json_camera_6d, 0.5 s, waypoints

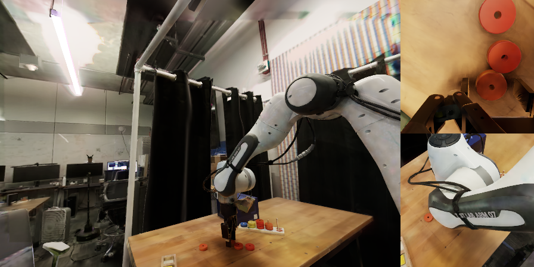R 133 466 699, 6 99 -14, -48 -9 -87, 54. Camera 379, -5 -99 14
{"arm": {"position": [0.133, 0.466, 0.699], "rotation": [0.874, -0.122, -0.471, -0.483, -0.094, -0.871], "gripper": 0.054}}

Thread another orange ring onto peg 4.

{"arm": {"position": [0.133, 0.466, 0.699], "rotation": [0.880, -0.113, -0.461, -0.472, -0.098, -0.876], "gripper": 0.001}}
